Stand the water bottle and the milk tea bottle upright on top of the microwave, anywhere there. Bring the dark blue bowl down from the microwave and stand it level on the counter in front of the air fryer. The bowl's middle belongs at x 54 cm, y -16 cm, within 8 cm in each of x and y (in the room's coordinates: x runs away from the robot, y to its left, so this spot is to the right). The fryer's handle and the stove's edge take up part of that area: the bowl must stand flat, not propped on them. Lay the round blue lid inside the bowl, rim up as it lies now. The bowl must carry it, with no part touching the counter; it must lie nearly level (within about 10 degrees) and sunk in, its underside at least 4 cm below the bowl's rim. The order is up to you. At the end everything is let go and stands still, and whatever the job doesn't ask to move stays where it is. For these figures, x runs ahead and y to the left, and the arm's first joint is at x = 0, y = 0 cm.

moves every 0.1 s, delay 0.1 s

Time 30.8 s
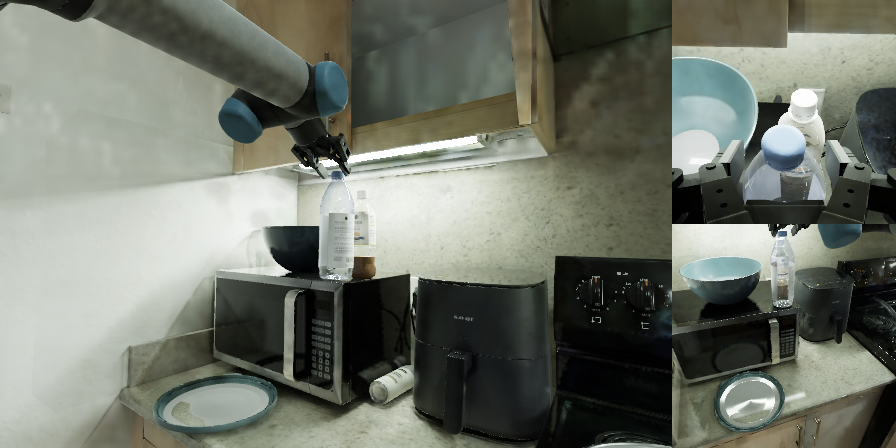C497 R499459456548559565581500441056

R479463468494492497500
R481460470492489496500
R486467478493490497500
R491476484496494498500
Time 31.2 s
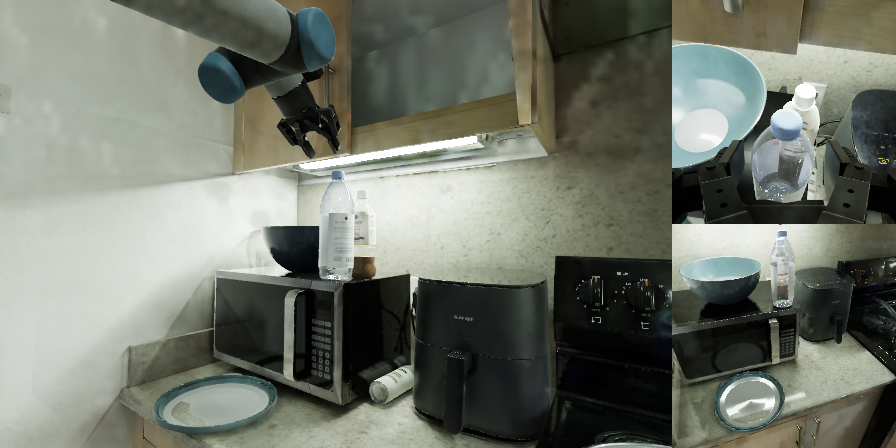C497 R492447446543563565586493450056

R497488492498498499500
R499492495
R501495498
R501496498
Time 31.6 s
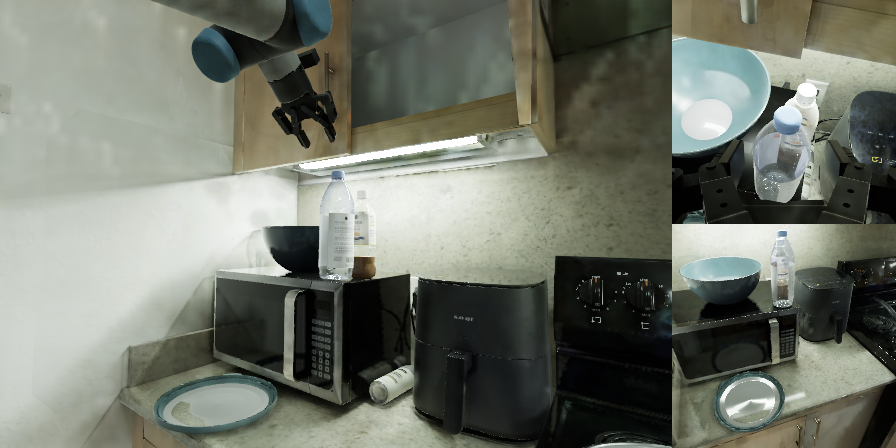C497 R490444444541565564588490453056

R501496498
R500498499
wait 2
R497502506498497499500
R489510524491491497500
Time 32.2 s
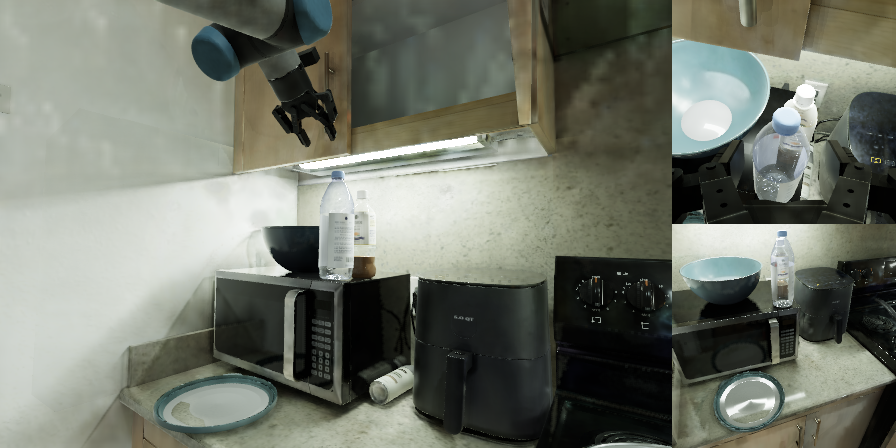C497 R490443444541564564588490454056

R477524548482482494500
R461540568475474492500
R446554578470467490500
R432565578468462489500
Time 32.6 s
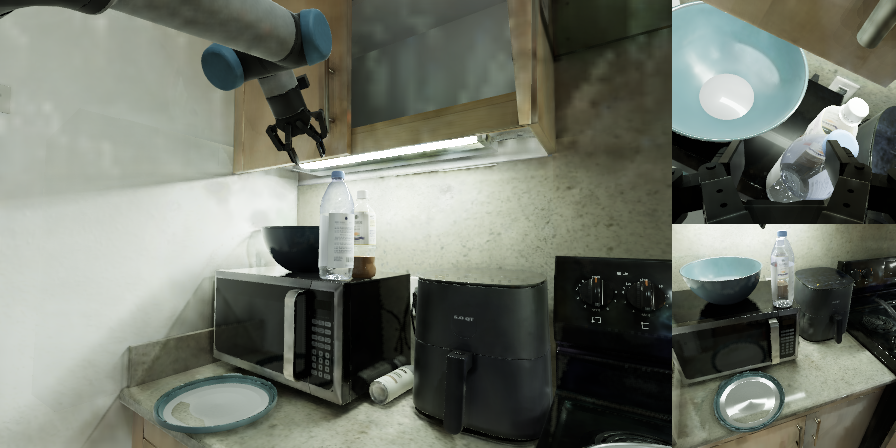C497 R481452461532576557595476480056

R424569571469460489500
R424567557473463490500
R435558541478470492500
R456541524485480495500
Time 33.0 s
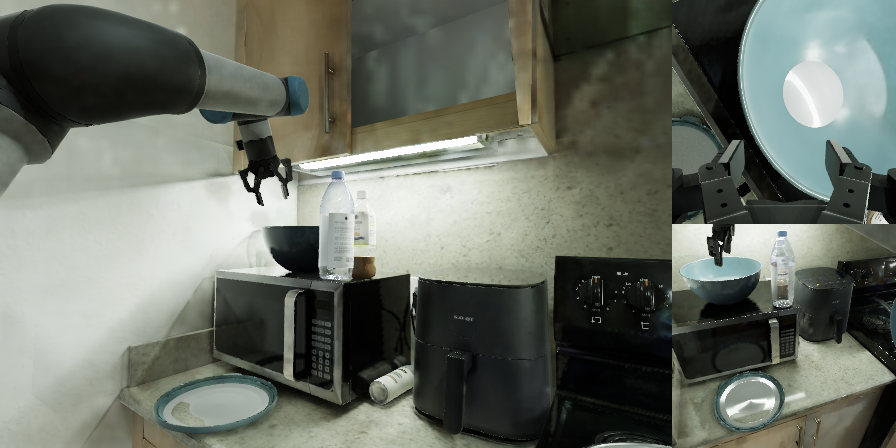C497 R455475485520591538587466535056

R479521511493491498500
R494508504498498500500
R499504501
R498503501
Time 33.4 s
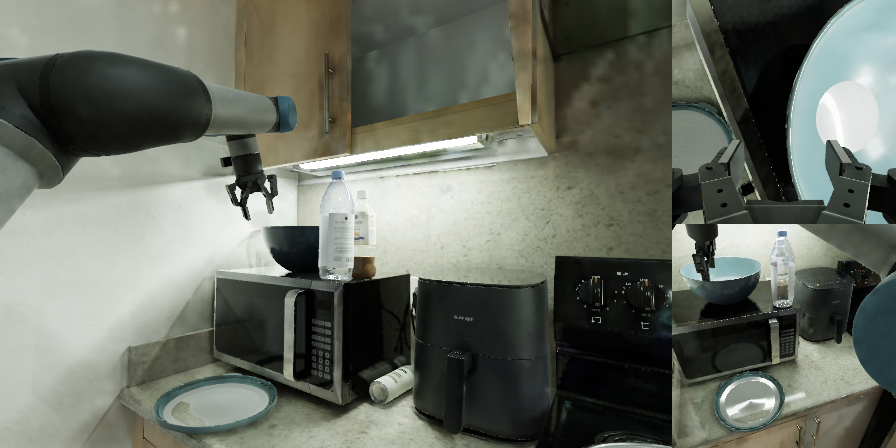C497 R448482489518593532581468549056

R499504501
R499503501
R499502501
R499502500
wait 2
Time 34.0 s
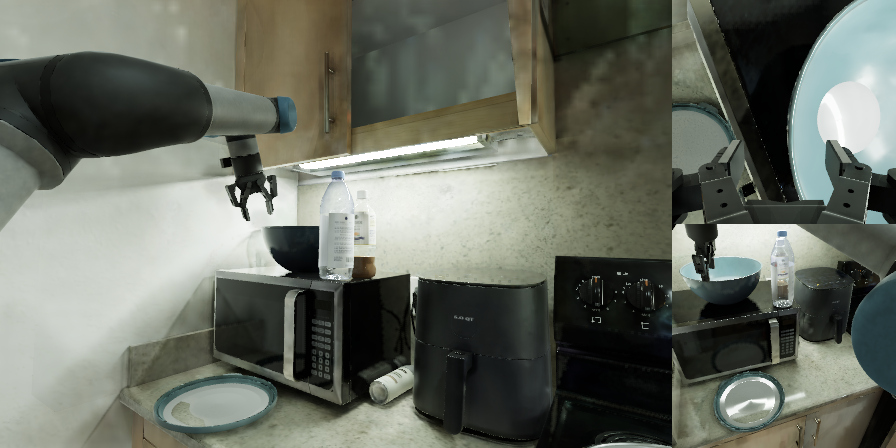C497 R447483490518593531581468549056

hold
hold
hold
R502501503500500500486
R504504505500500500486
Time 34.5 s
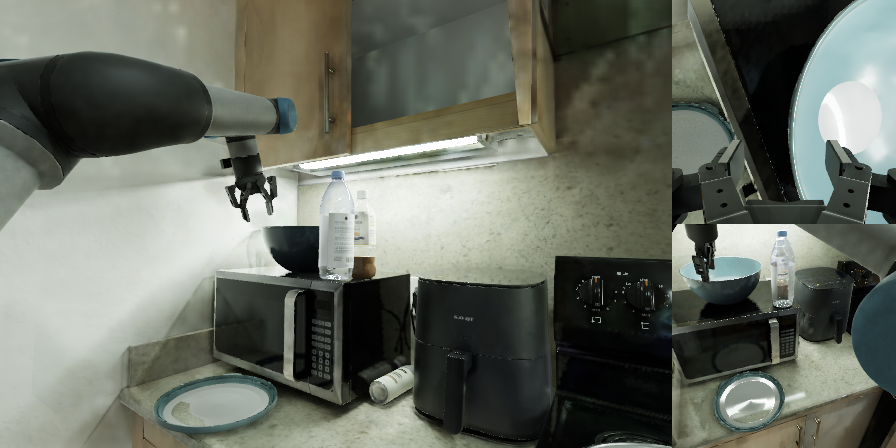C497 R447483490518593531581468549055

R506508507500500500487
R507511507
R507514507
R506516507
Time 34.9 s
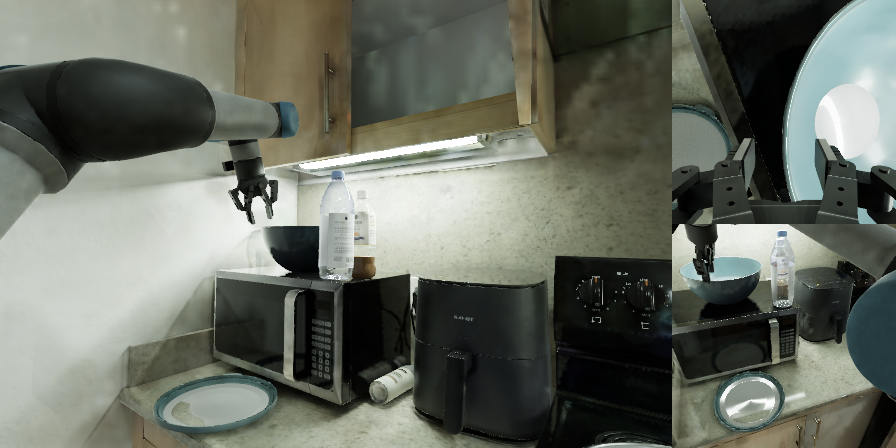C497 R449485492518593532581468549042

R505517506
R505517505
R505513504
R505512504
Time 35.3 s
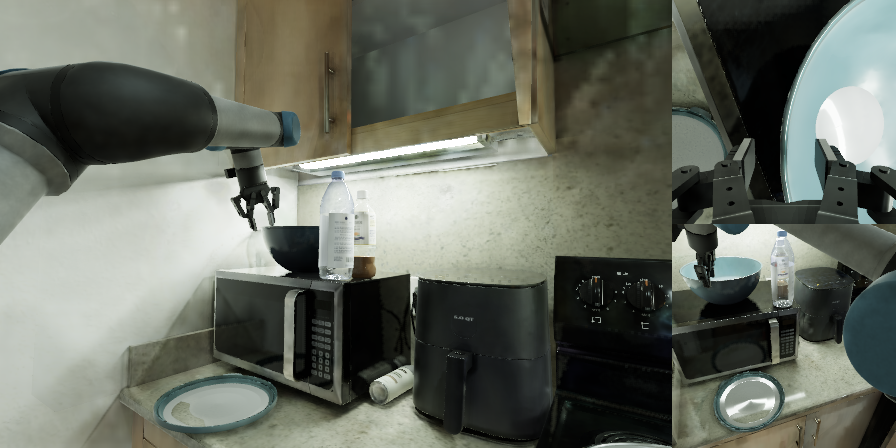C497 R450489493518593532581468549042

R504512504
R504513503
R504512503
R505511503
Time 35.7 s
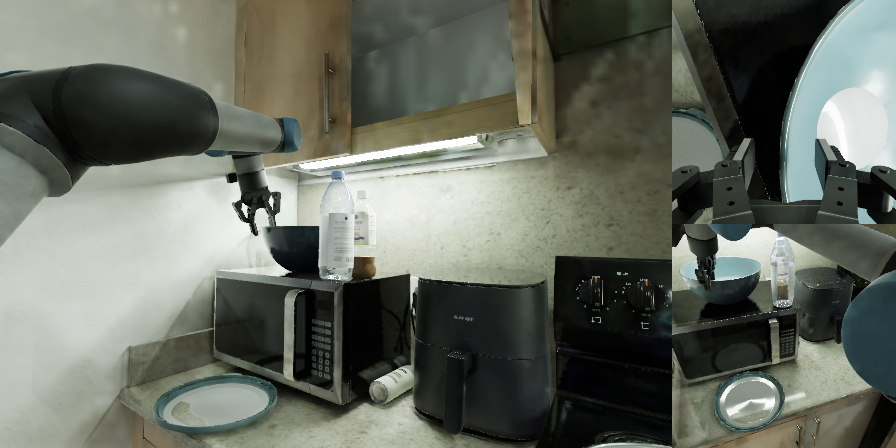C497 R450492495518593532581468549042

R504510503
R504508502500500500460
R503506501500500500460
R503504501500500500460
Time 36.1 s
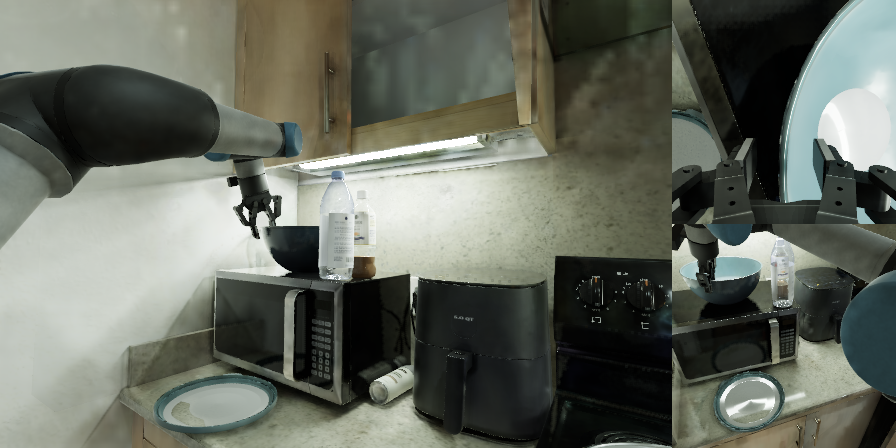C497 R451495495518593532581468549032

R502502500499500500475
R502501500500500500490
R502501500500500500494
R502500500500500500494
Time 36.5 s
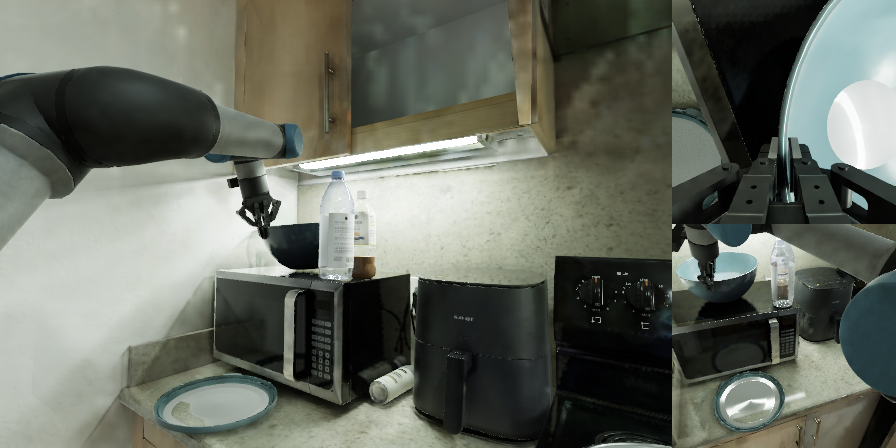C497 R451496495518593531581468549006

R501498500500500500494
hold
hold
hold
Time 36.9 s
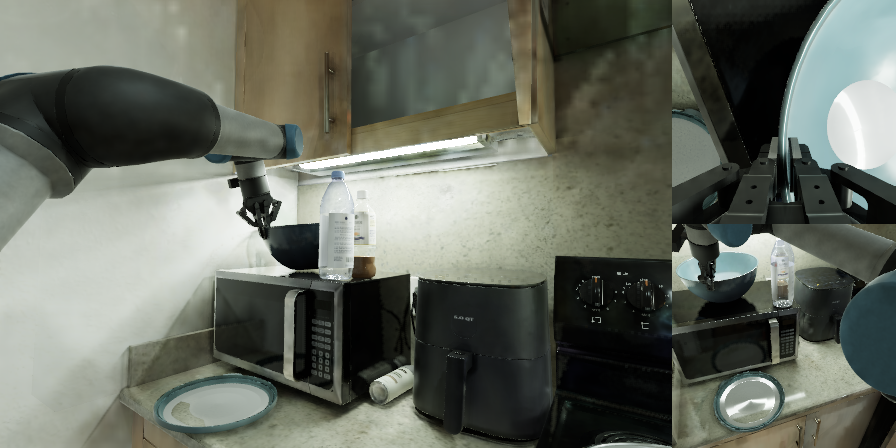C497 R451495495518593531581468549006

hold
R500494499
R499489498
R499485498
R498485498
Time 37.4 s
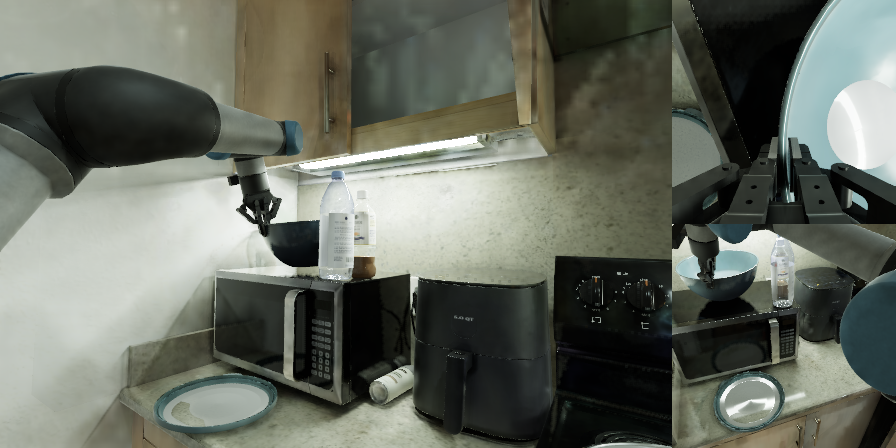C497 R451493495518593531581468549006

R498490499
R499497500
R499502501
R499502501
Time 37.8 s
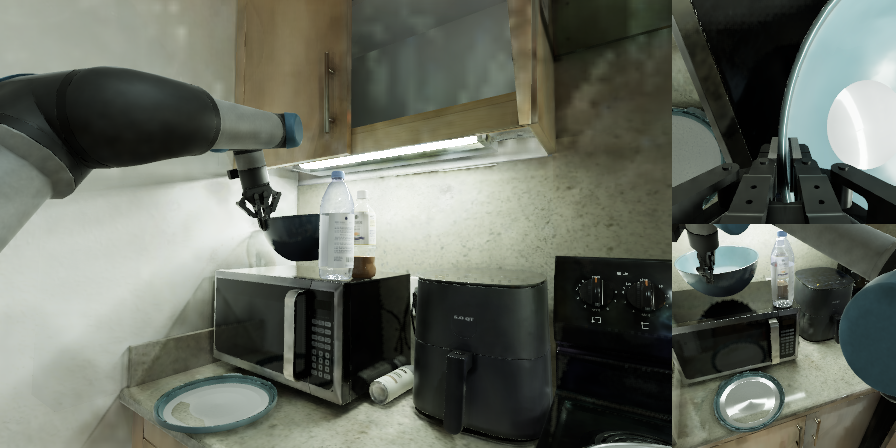C497 R451490494518593532581468549006

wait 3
R497498497
R491492487500497500494
R482483473499494501494
R472475456499491501494
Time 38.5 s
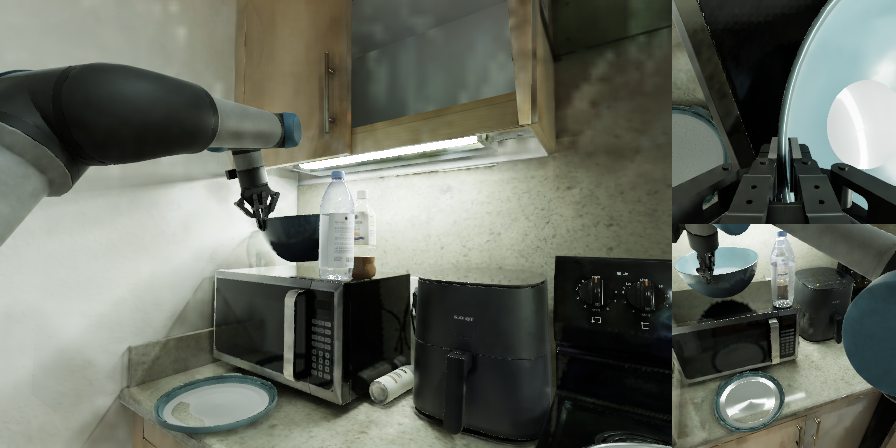C497 R449489492517593531580468551006

R464471442499489501494
R458471428500487501494
R455473418500486501494
R454479409500485501494
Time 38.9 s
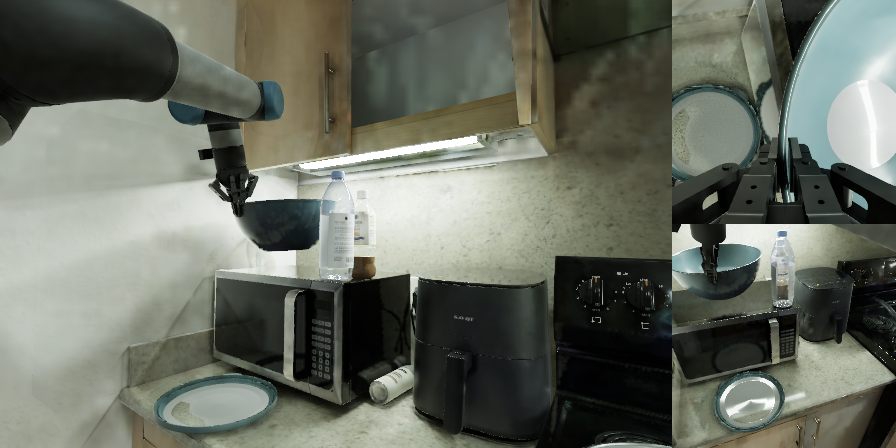C497 R436481471511594532573470562006

R454486404500484501494
R456496402500484501494
R459503404501485501494
R463511410501486501494
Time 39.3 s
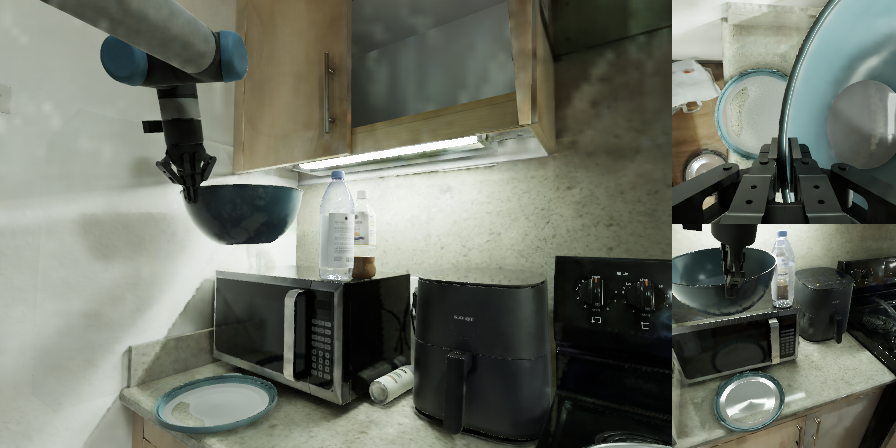C497 R420477437504595532560472575006

R468515420501487501494
R475516434500489501494
R481515449500492501494
R488510468501495501494
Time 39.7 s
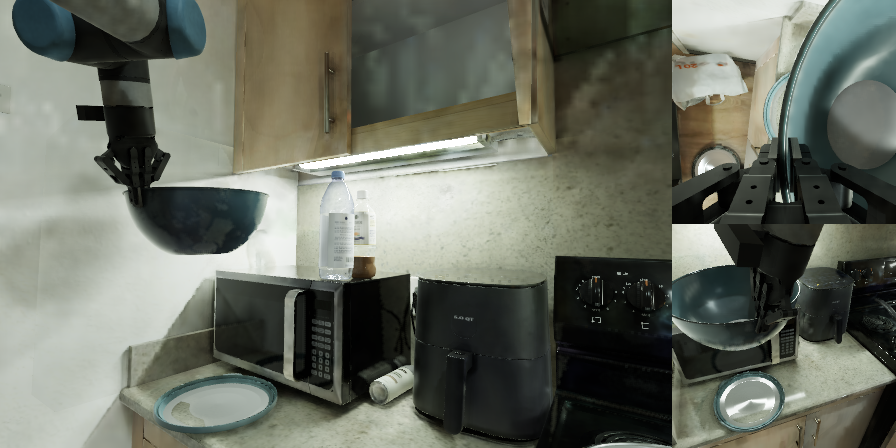C497 R408483410498595533548472583006

R494505485
R498500495
R500500498
hold
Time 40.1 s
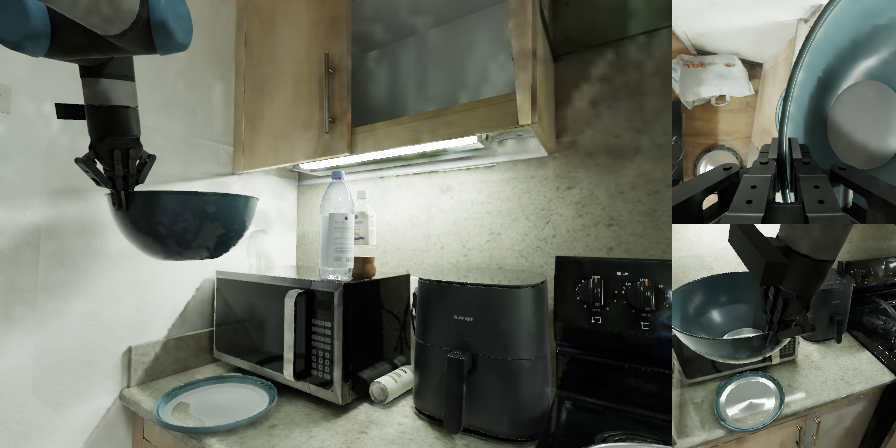C497 R406485404496594533546472584006

hold
R510506496500505500494
R538524489499516500494
R571548476499531500494
R592566462499542501494
R591572451500545500494
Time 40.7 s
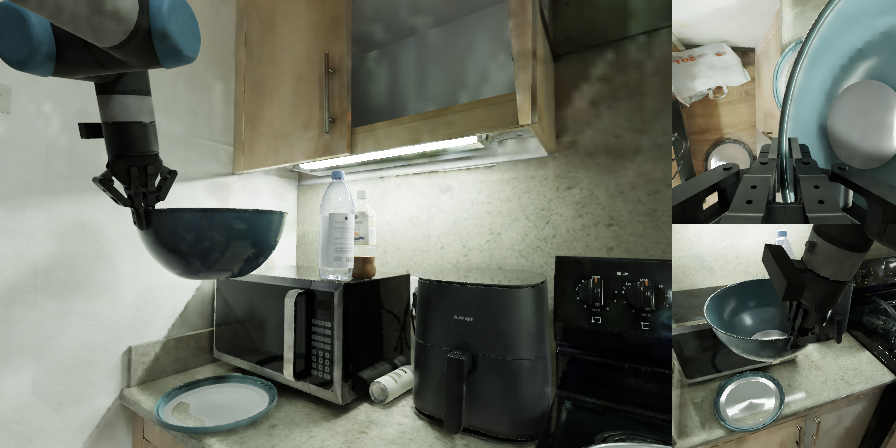C497 R422496398504595532565473571005

R575566451500540500494
R548546463500527500494
R521521482500513500494
R506505495500504500494
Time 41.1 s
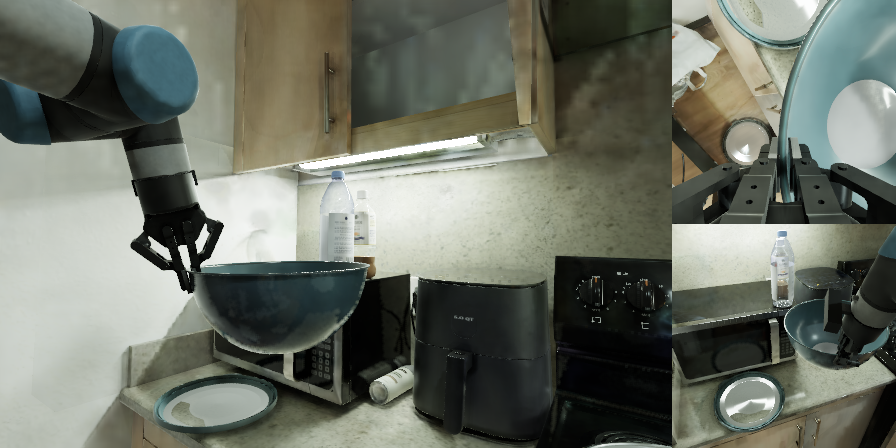C497 R446517383517595527589473536005

hold
hold
hold
R506507501
R520523502500499500494
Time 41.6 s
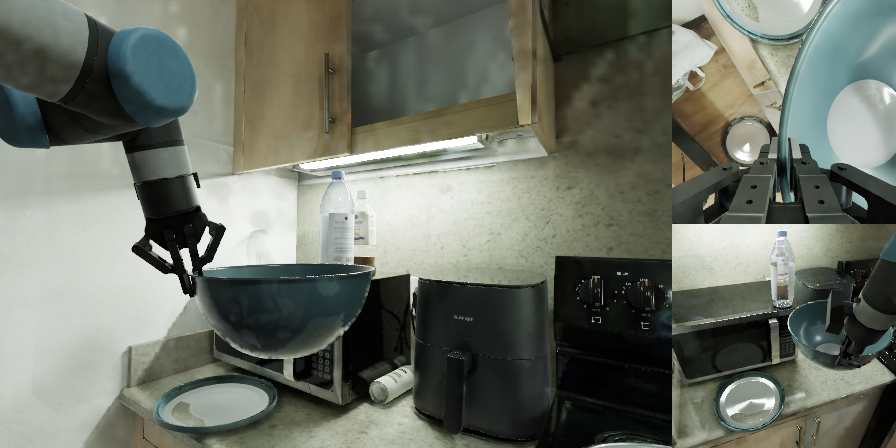C497 R447518382518595527590473534005

R540545501499499501494
R555565496499498501494
R561575488
R558576479500498501494
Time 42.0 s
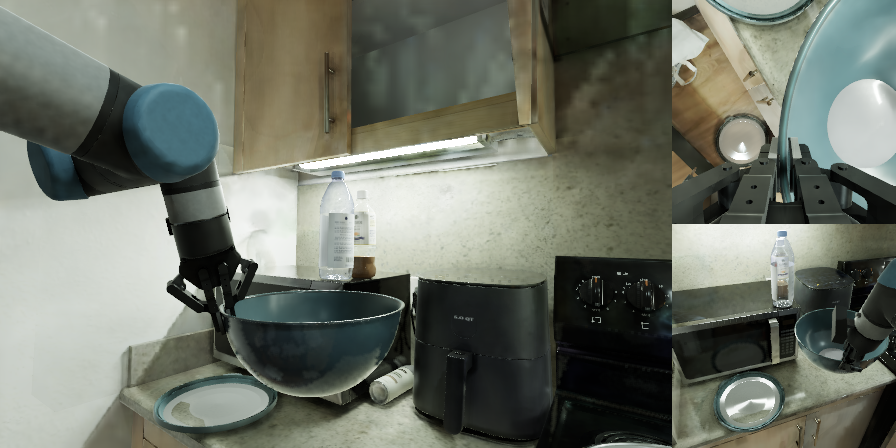C497 R462535382517595527590474536005

R550568474
R537555474500498500494
R521535481
R508516491
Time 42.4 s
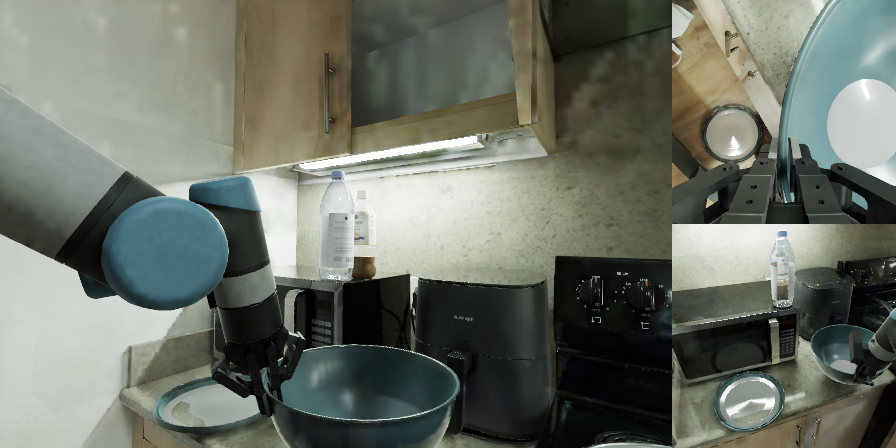C497 R479558373516595527589474538005

R501504498
hold
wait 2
R500504500
R501507499500500501494
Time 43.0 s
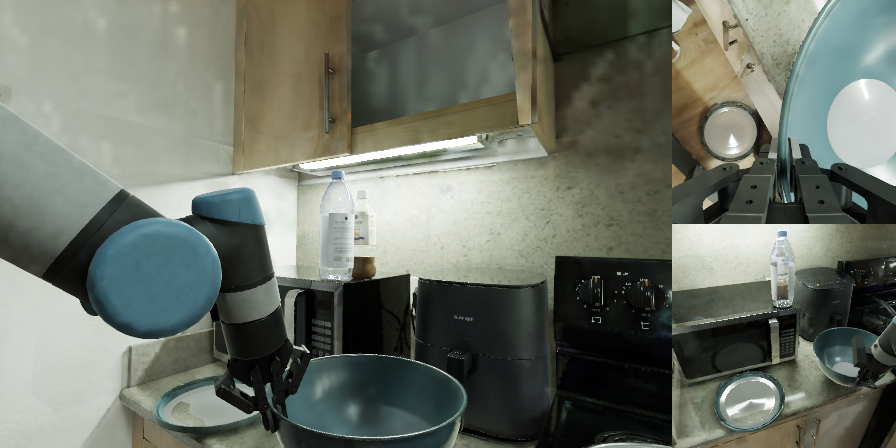C497 R480560371516595527589474538005

R501510499
R501511499500500502494
R500511500
R501510500
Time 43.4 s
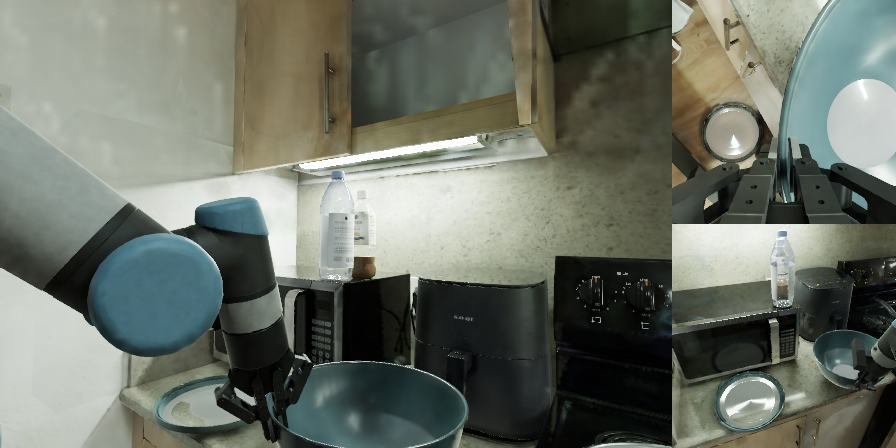C497 R480563371515595527589475538005

R500507500
R500505499
R500502499500500500537
R500501500500500500537
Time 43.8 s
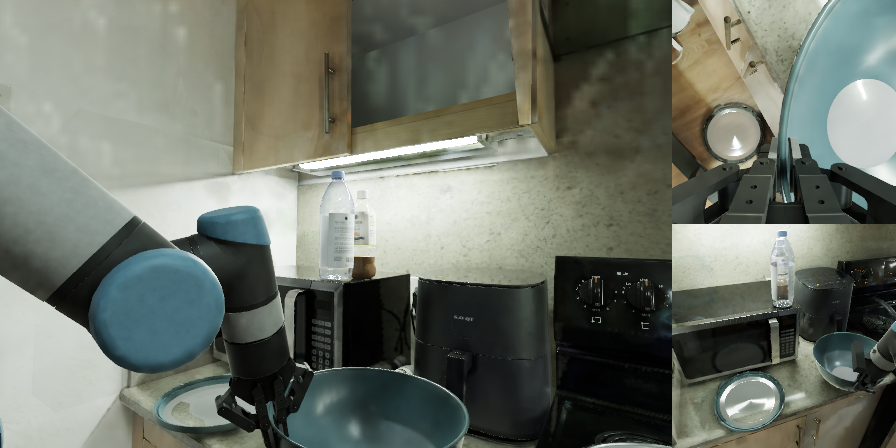C497 R480566371515595527589476538006

R499501500500500500537
R499501500500500500524
R500501500500500500511
hold
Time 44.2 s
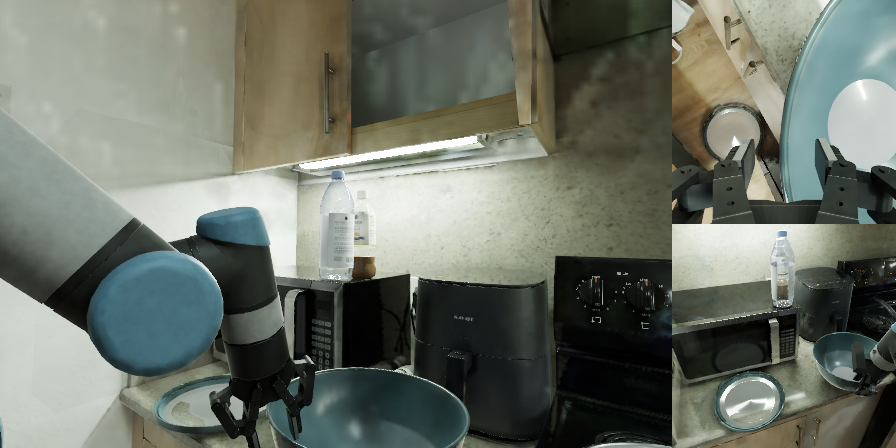C497 R480566371515595527589475538042

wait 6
R499494498
R498487496
R493475498501498499500
R490467501501496498500
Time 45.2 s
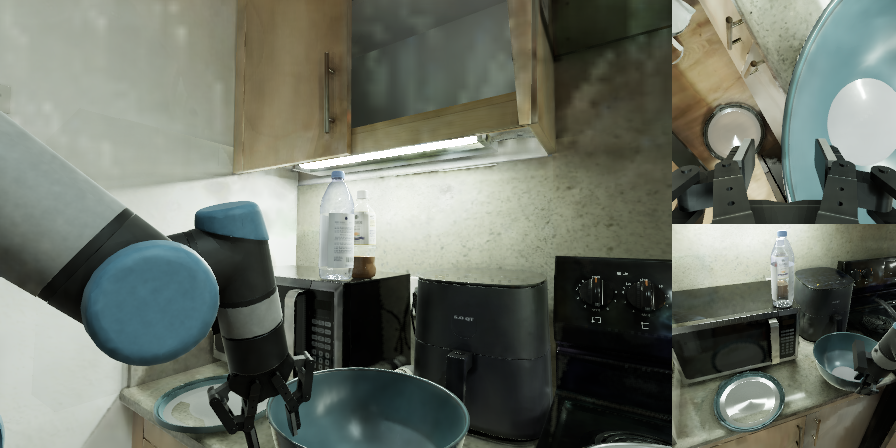C497 R479563370514595527589475538042

R483466513502492495500
R478469522502489492500
R480479523502490493500
R487484516502493495500
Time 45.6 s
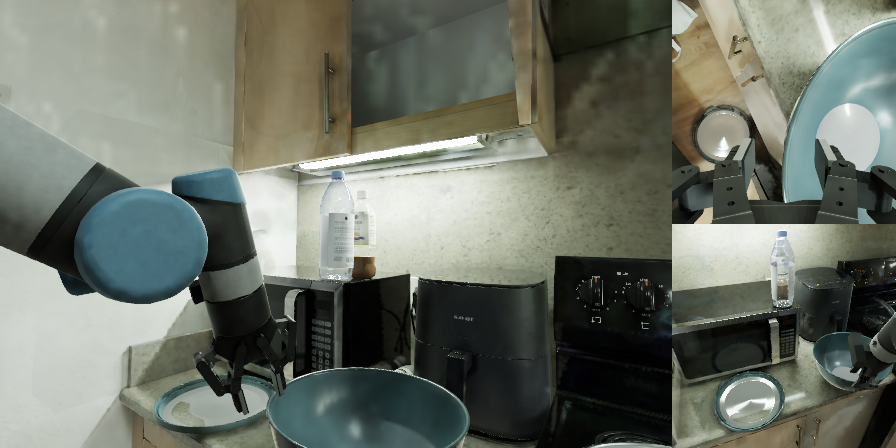C497 R473552375518593531583469546042

R495493507501497498500
R498496503
hold
hold
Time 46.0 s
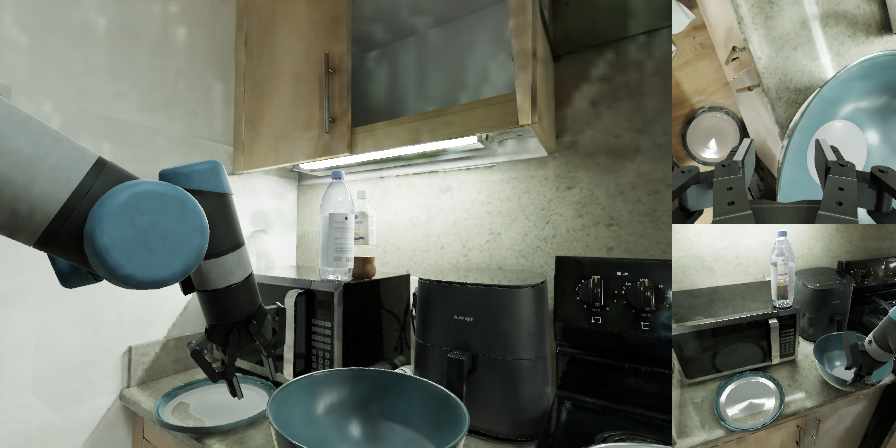C497 R471550378519593532580466550042

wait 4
R498501504500499499500
R495505514500496498500
R488510528499493495500
R479517541499490493500
R467523552499487491500
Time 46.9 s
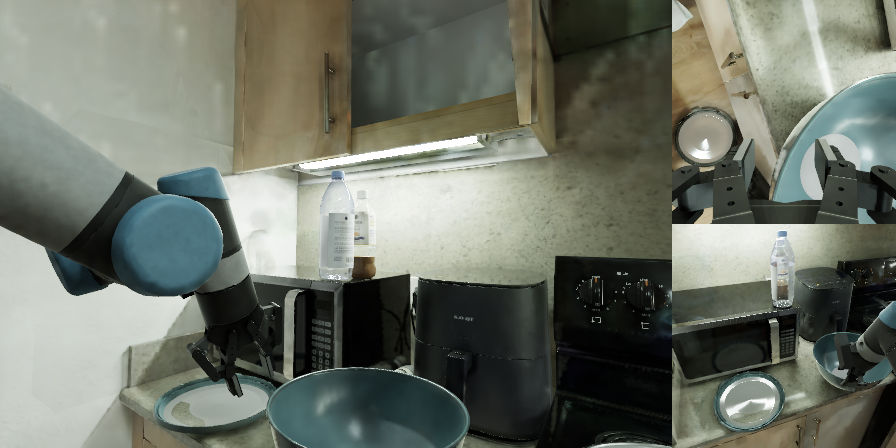C497 R468552385521592533575463554042

R454529558500485490500
R440534560502484490500
R428538555504484490500
R420540546505485491500
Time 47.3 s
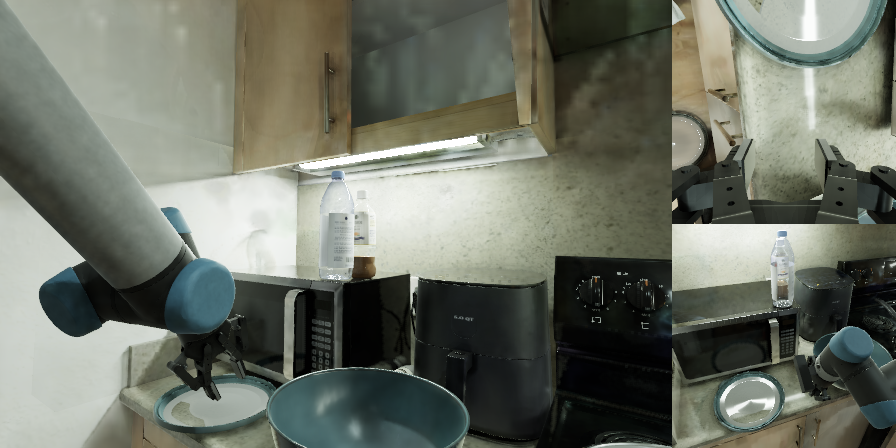C497 R451562406526589539559454567042

R419540534505486491500
R426536522505488493500
R440529512505491495500
R461518506504494498500
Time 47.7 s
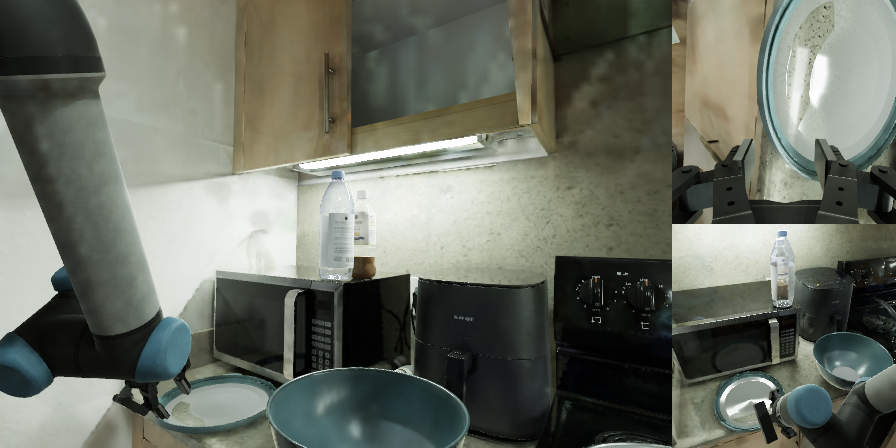C497 R423576418527583549541444572042

R483509502502498499500
R496503500
hold
hold
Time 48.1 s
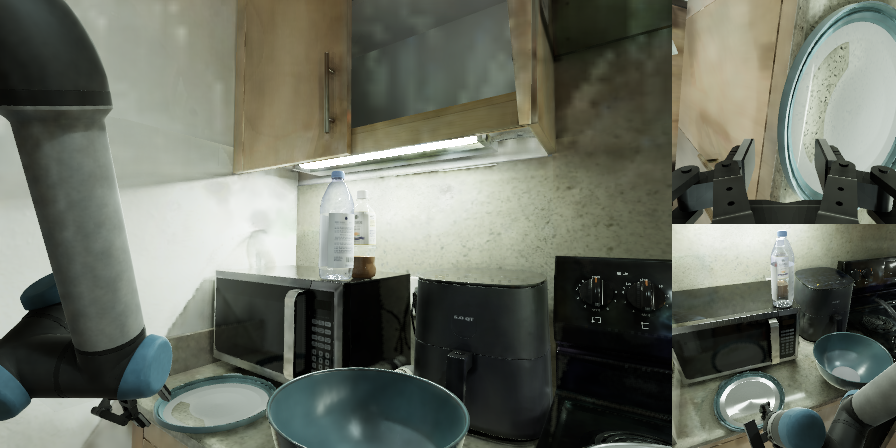C497 R416579419527581552538441572042

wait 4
R502504502
R504507503
R506510506
R506511507
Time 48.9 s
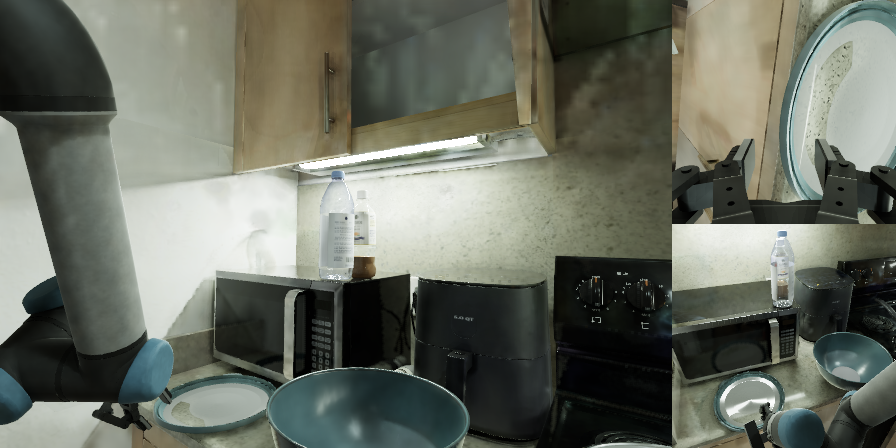C497 R417581420527581552538442572042

R506512508
R506512508
R506511509
R506511509
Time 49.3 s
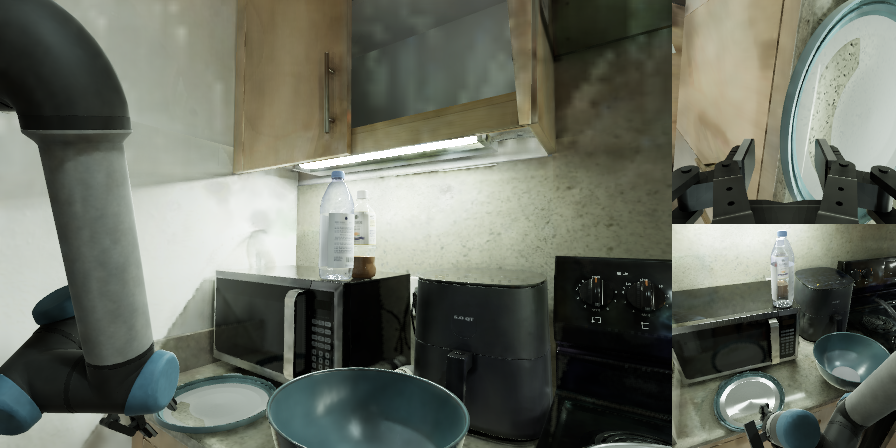C497 R418585422527581552538442572042

R505510508
R505510507
R504506505500500500460
R503502503500500500460
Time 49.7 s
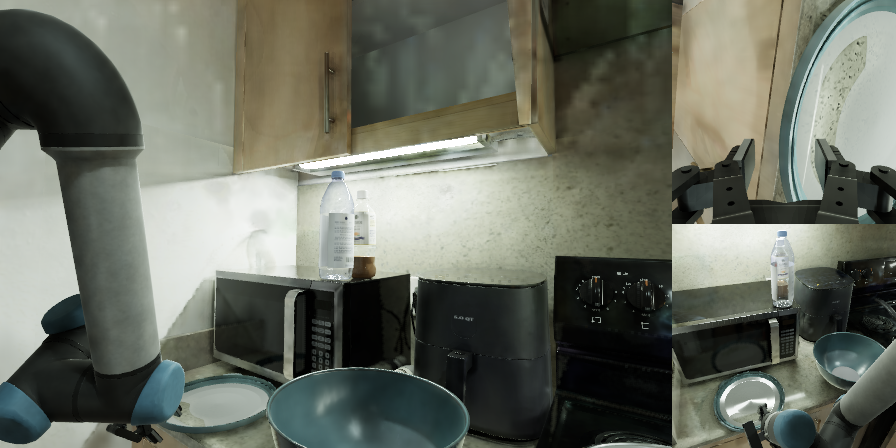C497 R420589425527581552538442572041

R502499502500500500460
R501499501500500500475
R501499501500500500489
R501499501500500500488
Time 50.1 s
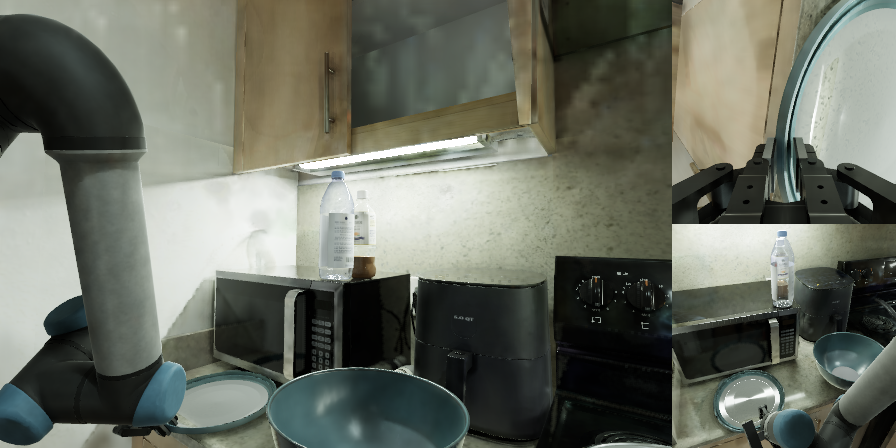C497 R420589425527581552538442572012

R501499501500500500488
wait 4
R501494501
R501488501
R501473497
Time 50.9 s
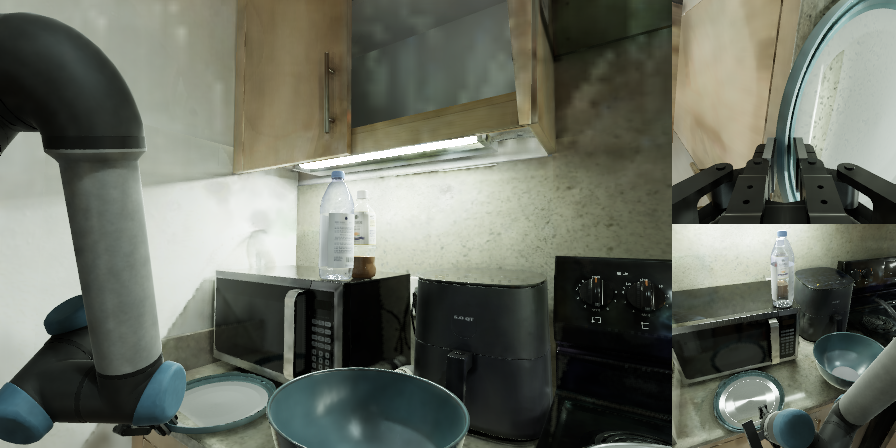C497 R420588425527581551538442572011

R501462494
R501456480
R501457469
R500460458
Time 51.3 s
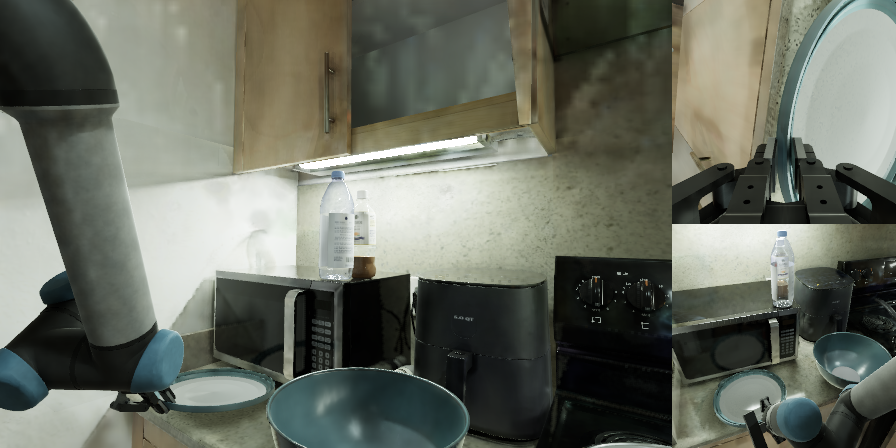C497 R420576421527582551538442572010

R500461455
R500463453
R500463453
R500463453
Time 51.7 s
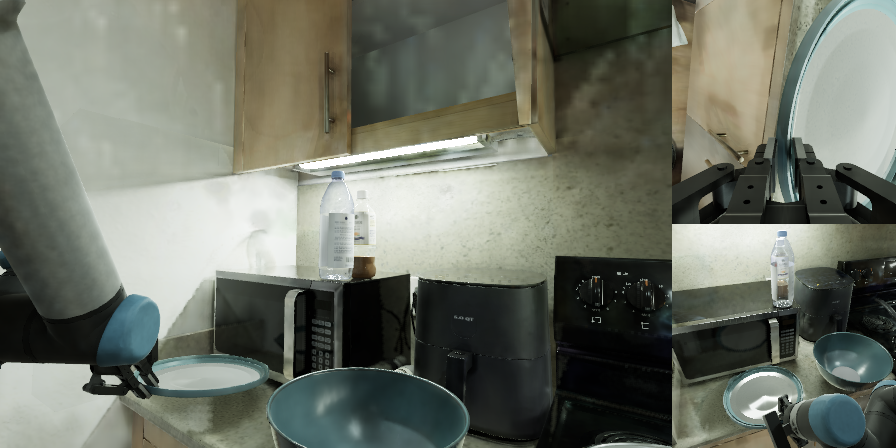C497 R419562404527582551538442572010

R500463452
R500466456
R500469460
R500479473
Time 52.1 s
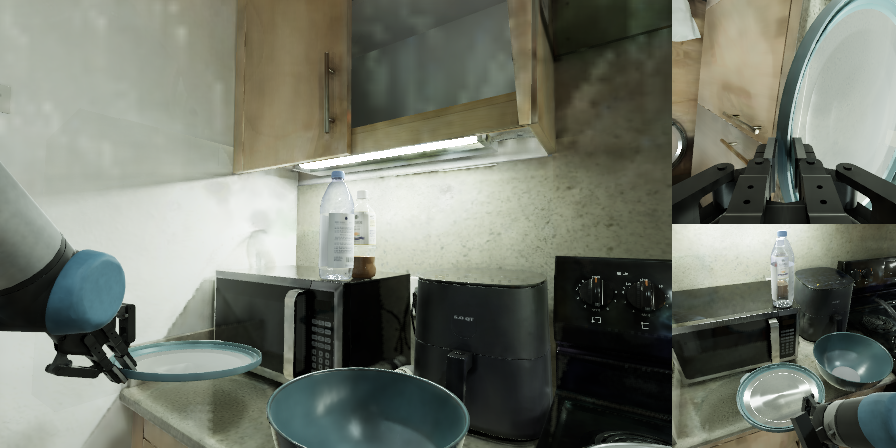C497 R418550387527581551538442572010

R500485481
R501494492
R501497496
hold
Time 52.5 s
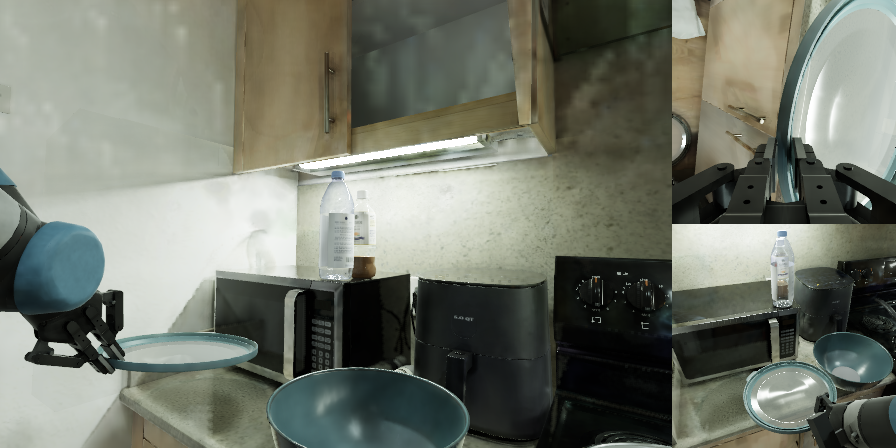C497 R418545381527581552538442572010

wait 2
R509500502500504500490
R531498509499514501490
R562496516498527502490
R591494518498538503490
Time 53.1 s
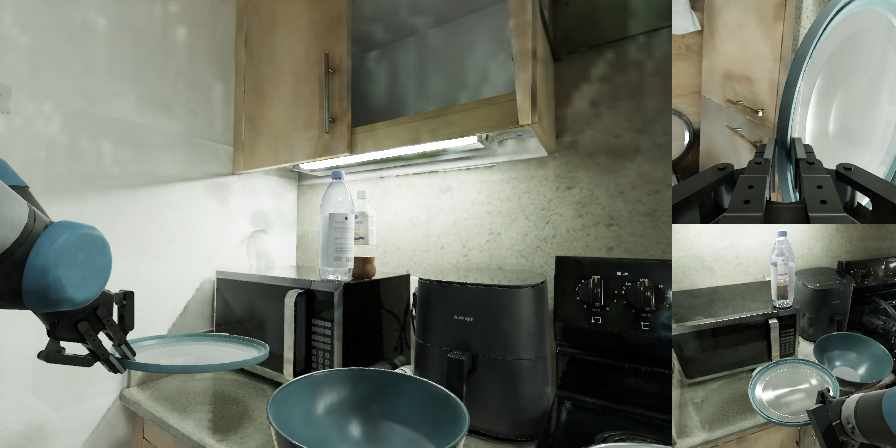C497 R425544383532582548545443568010

R609495512498545503490
R616495502499547503490
R610495491499544502490
R592496485499536501490
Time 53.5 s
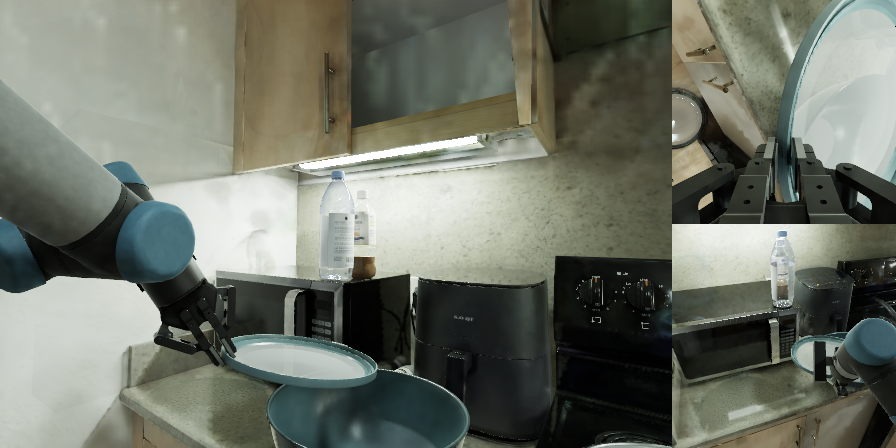C497 R463543386548584523577446535010

R560497487499524500490
R528498493500511500490
R507498498
hold
